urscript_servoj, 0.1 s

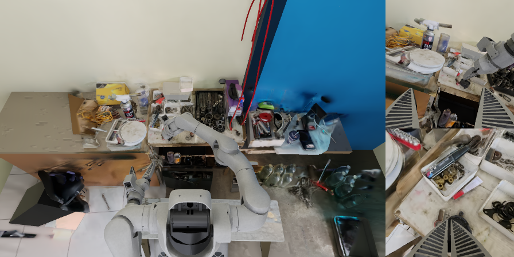R joints 19 3 -78 -51 95 -55 -33, 607 168 51, 35 26 -90, 57 -82 -1, 1. L joints 126 -18 -9 -163 -16 24 -14, 332 264 186, 92 0 -39, 13 -94 30, 119. Camera -146 -9 1354, 52 0 -85, 0 -100 0
servoj([0.3229, 0.0510, -1.3627, -0.8971, 1.6588, -0.9686, -0.5743]) # right
rq_move(252) # right
servoj([2.2006, -0.3194, -0.1596, -2.8514, -0.2834, 0.4231, -0.2422]) # left
rq_move(2) # left

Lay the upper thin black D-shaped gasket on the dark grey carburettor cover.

servoj([0.3210, 0.0586, -1.3751, -0.8820, 1.6428, -0.9577, -0.5577]) # right
rq_move(255) # right
